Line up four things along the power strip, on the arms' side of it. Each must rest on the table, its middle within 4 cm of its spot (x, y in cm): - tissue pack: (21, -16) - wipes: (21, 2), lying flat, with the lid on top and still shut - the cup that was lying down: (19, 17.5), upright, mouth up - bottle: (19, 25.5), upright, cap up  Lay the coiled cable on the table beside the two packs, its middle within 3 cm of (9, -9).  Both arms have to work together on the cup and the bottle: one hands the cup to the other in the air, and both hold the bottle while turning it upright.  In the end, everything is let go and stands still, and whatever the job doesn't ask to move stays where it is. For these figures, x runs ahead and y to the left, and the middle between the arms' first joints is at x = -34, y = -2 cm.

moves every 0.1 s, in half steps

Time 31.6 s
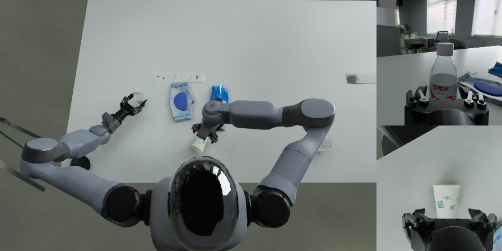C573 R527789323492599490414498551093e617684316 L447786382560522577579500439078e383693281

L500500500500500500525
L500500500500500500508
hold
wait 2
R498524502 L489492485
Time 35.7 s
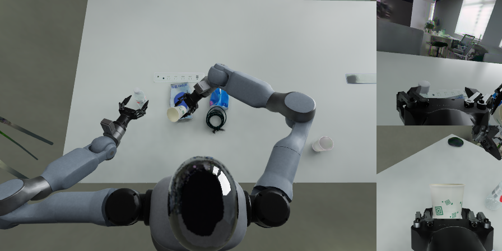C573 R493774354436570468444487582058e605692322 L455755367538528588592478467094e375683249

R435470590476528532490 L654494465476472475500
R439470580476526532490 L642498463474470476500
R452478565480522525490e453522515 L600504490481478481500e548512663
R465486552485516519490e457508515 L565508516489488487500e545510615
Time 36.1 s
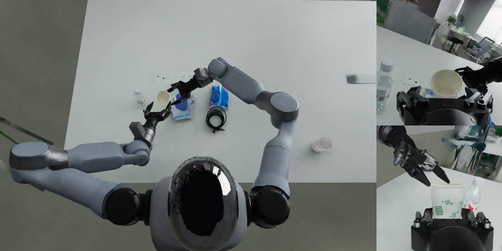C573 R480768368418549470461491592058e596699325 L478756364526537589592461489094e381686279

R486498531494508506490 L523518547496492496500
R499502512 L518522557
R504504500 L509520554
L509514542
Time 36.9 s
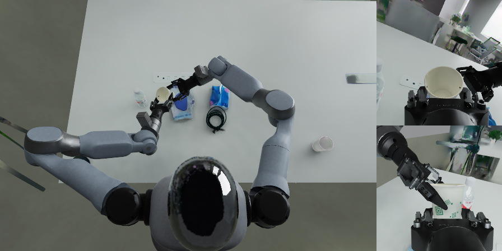C573 R480767371417547472463491593058e593698326 L482761375524538589591460492064e387688291

L502500502500500500460
L502500502500500500460
L500498502500500500460
hold
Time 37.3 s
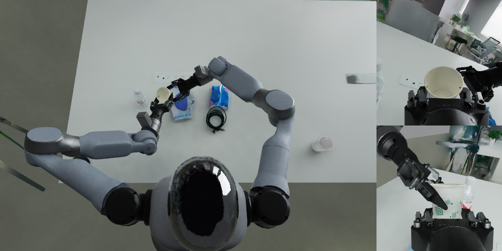C573 R480768371417547472464492593058e593697326 L482761375524538589591460492064e387688290

hold
hold
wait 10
R498500498500500500537
R498500498500500500537
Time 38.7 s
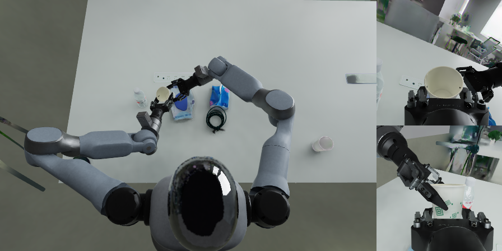C573 R479767370416547471463491593069e593697327 L482760375524538589591460492064e387688290

R498500498500500500533
R506502508500502498515
R529490516e506474502
R547478521e516466501
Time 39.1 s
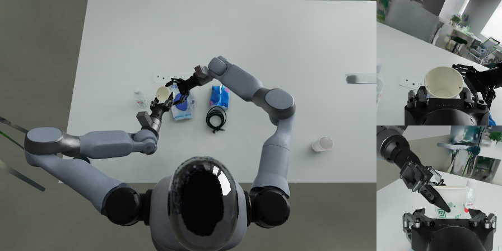C573 R481765371417547471463492593092e594695326 L482760375524538589591460492064e387688290

R582472525502502496463
R599472520502502494463
R612504489503506484471 L490520503494498508490
R612538459505508476489 L480538507491496517490
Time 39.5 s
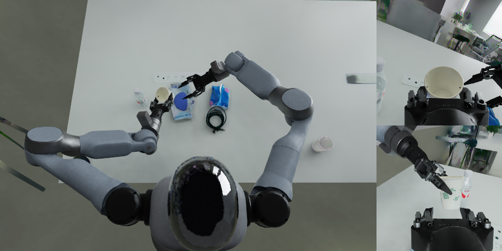C573 R502764373420554475466493594057e606687322 L481763375522541588593464494064e388688292

R610554433502506474500 L465564518484494531490
R608552431502506474500e579452449 L453584525478492539490
R608550433502506474500e571454448 L450588529476492542490
R610552433502506472500 L448592529475492544490
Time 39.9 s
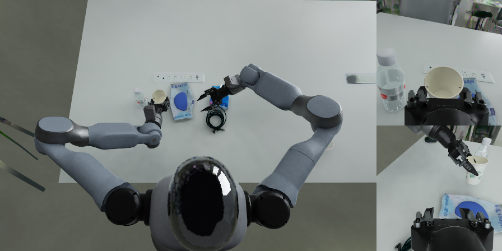C573 R525776361431570481470497595056e622678312 L472781379504559580599490502064e394688301

R608554433504508472500 L463578524486494531490
R606552433504508474500 L479564517495496516490
R600548438503506476500 L488554503496498506490
R593544444503506476500 L494536502e523498523
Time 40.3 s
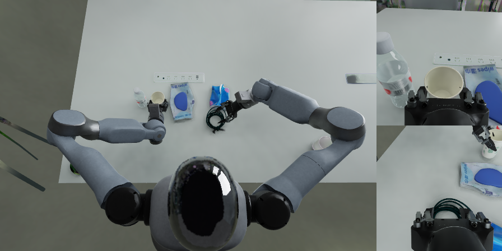C573 R547787349445582486475499597056e633674300 L468793381496563577600501505064e401691307

R572534458503506482500 L498518502500500500531e519486521
R552524465501504488500 L500502504500502502531
R527512482500502494500 L500498504500500500528
R508504496 L502500502500500500510
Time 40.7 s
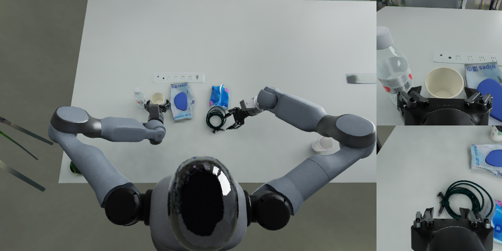C573 R556791343451586488478501597056e638673295 L468794381496564577600501505093e403689310

L502500502
L504498500
hold
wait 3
R488518497500492500500 L501486486
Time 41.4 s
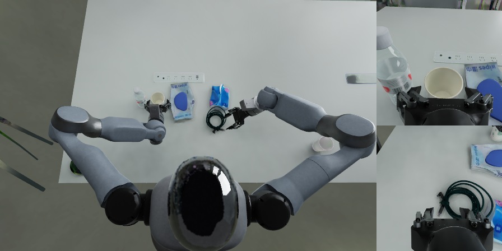C573 R556791343451586488477501597056e637673296 L468794381496563577600501505094e403689309

R474538494500486500500 L502472470
R469552490500490498500 L503458450
R473554490 L504450438
R479544491 L507456445
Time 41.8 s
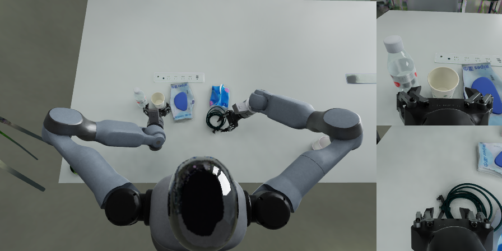C573 R550800342452587485472500596056e632677302 L468785372495563577600501505094e400685307

R484536493 L505464458
R492520498500500500460 L501482476
R498508498500500500460 L499494490
R502500500500500500460
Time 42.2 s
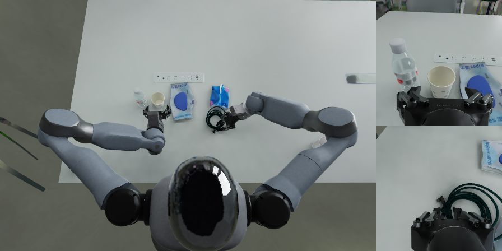C573 R548804341452587485472501596025e631679304 L469782368496563577600501504094e398683305

R502500500500500500472
R502500500500500500478
R502500500500500500478
R502476500500500500478
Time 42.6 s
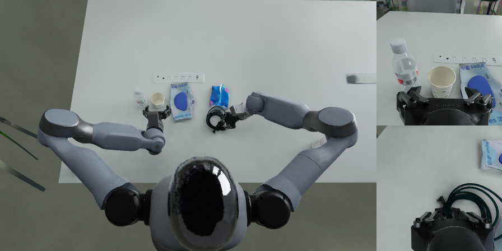C573 R548803341452587485472501596022e631678303 L469782368496563577600501505094e398683305

R500452500
R496440502
R496442500
R498466500
